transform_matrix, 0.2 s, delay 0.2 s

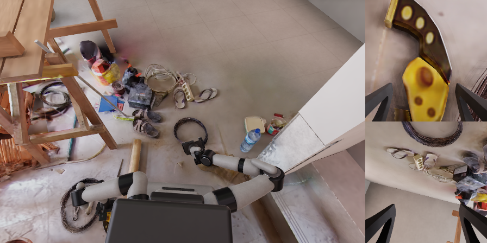R 393 -75 379, 76 4 -64, -26 93 -26, 74. L 2 448 36, -55 -1 -83, -18 98 10, 73. Camera -107 -7 1415, 52 0 -85, 4 -100 3
right matrix: -0.589 -0.260 0.765 0.393 -0.365 0.930 0.035 -0.075 -0.721 -0.258 -0.643 0.379; gripper: 0.074
left matrix: -0.814 -0.176 -0.553 0.002 -0.204 0.979 -0.011 0.448 0.543 0.104 -0.833 0.036; gripper: 0.073

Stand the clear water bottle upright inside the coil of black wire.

right matrix: -0.589 -0.260 0.765 0.393 -0.365 0.930 0.035 -0.075 -0.721 -0.259 -0.643 0.379; gripper: 0.075
left matrix: -0.855 -0.217 -0.472 0.016 -0.231 0.972 -0.027 0.457 0.465 0.086 -0.881 0.126; gripper: 0.075
